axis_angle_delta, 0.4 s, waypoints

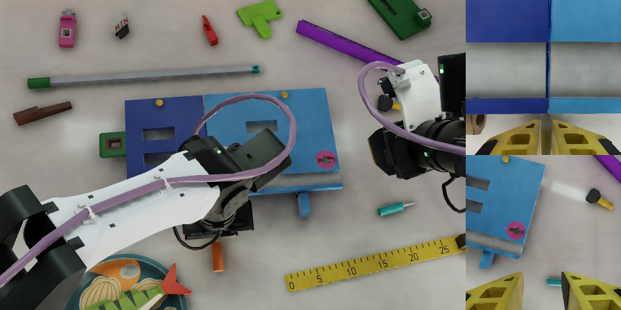R 323 -245 178, 46 18 -87, 35 -94 0, 27. L 263 -10 21, 10 1 -100, 8 -100 0, 7. Camera 3 2 859, 40 -5 -91, -3 -100 4

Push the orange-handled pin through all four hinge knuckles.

right position: 0.0 0.0 0.0; rotation: 0.47 -0.76 -0.45 0.1; gripper: 2.6
left position: 1.2 0.1 0.0; rotation: -0.03 -0.94 0.33 1.3; gripper: 0.5
